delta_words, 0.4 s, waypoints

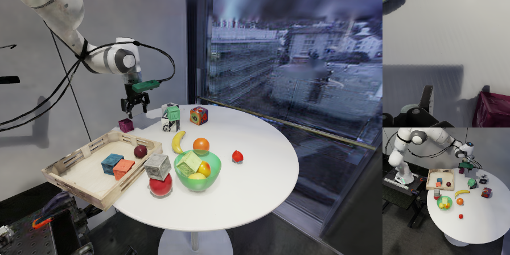R -271 339 749, 0 100 0, -57 0 -82, 87. Camera 429, 0 48 88, 100 1 0

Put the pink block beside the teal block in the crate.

R left 78 up 2 away 8 cw 8 open 1
